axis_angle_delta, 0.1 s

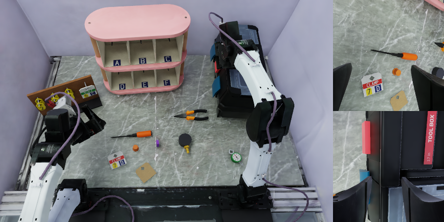R 492 -265 219, 64 -21 -74, -5 -97 23, 42. L 231 261 168, 77 -15 -62, 22 -85 48, 87. Camera -185 13 961, 52 -3 -85, -2 -100 2

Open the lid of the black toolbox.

right position: 0.4 -0.2 -0.5; rotation: -0.74 -0.59 0.31 0.7; gripper: 4.2
left position: 0.0 0.0 0.0
